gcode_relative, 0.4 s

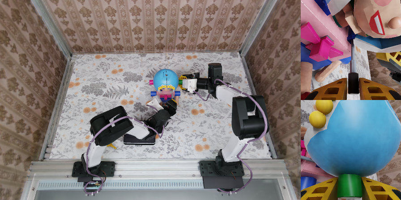R 406 -131 154, 36 86 -36, 71 0 71, 24. L 317 -84 102, 88 -44 -21, -1 -45 89, 11. Camera -154 6 958, 49 2 -87, 0 -100 -3

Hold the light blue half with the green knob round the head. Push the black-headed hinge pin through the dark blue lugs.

T1 G91 G1 X0.0 Y0.0 Z0.0 A-0.1 B0.1 C-0.1 S0.0
T2 G91 G1 X5.3 Y1.1 Z0.0 A-0.1 B0.4 C-1.0 S0.0
